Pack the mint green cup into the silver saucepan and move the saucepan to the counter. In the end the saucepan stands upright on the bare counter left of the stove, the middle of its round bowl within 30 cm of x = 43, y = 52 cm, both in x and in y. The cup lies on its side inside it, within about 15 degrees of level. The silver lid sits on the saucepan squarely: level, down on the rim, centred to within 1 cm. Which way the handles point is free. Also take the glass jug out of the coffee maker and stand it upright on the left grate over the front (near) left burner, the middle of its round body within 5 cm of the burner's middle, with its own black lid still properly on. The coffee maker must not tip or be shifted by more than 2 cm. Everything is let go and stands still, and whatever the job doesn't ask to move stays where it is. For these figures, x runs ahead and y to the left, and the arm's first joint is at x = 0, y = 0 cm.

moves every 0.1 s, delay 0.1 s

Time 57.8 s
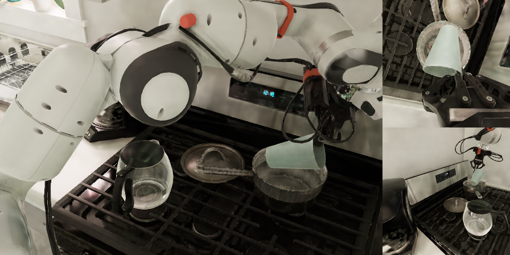C534 R580644449481595525517478596007e482565385

R491491511505496504493
R493493509504497503493
R496496506503498502493
R498499502
hold
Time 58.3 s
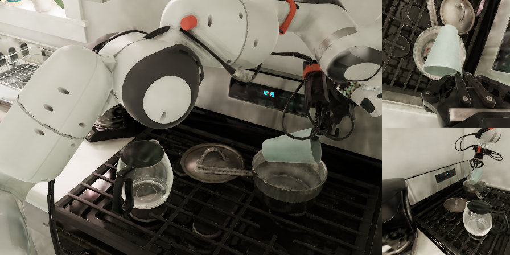C534 R578641452477593529514474596007e483566385

hold
hold
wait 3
R500507500
R500515500
R500530500
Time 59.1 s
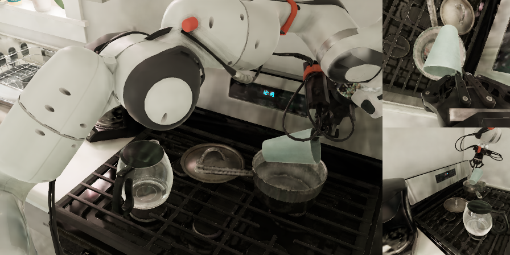C534 R577642452477593529514474596007e483567385

R500543501500499500493
R501538501
R502539501
R502535501
R502531501
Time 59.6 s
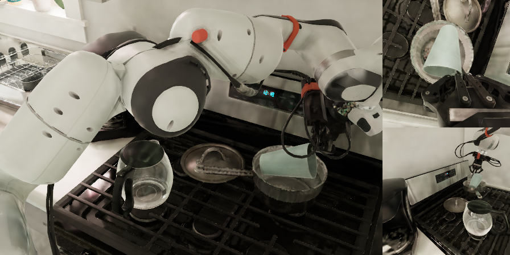C534 R577654452474593528513475596007e485571386

R501524500
R501520500
R501517500
R501516500
R501514500
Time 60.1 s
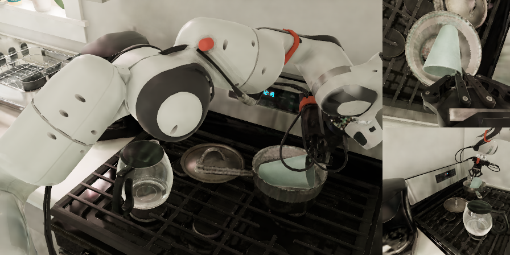C534 R577662452474593528513475596007e487573387

R501514500
R501513500
R501513500
R501513500
R501511500
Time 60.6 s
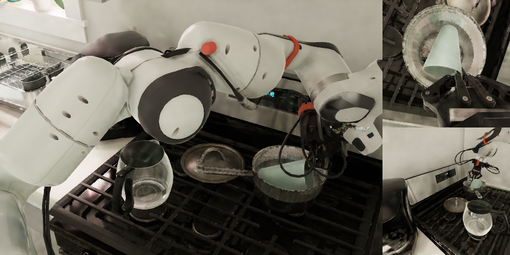C534 R577666452474593528513475596007e487574387

R500508500
R500505500
R500504500
R501503500
R501503500
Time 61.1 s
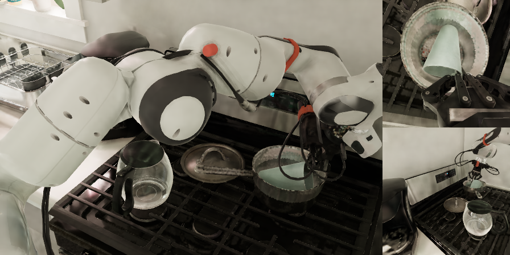C534 R577668452475593528513475596007e487575387

R499502499
R498501499
R498501499
R498501499
R498501499
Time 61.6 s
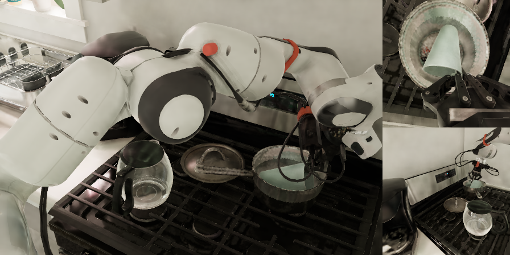C534 R578668452476593529513474596007e487574387

hold
hold
hold
hold
R499501500499499500514
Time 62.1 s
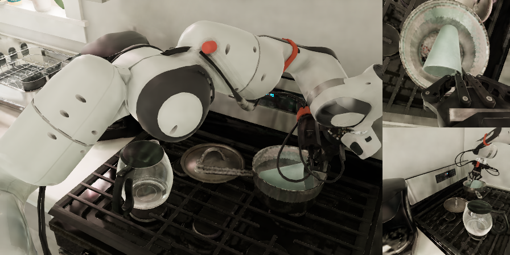C534 R578668452477593529514473595007e486573387

R499501500499499500512
R499501500499499500511
hold
R504497499
R504497499
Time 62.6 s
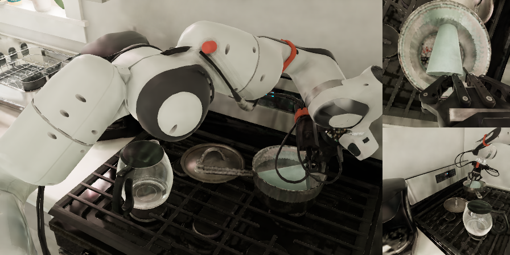C534 R576669452476593529513474596018e486573387

R504497499
R504497499
R504497499
R503498499
hold
R502495497
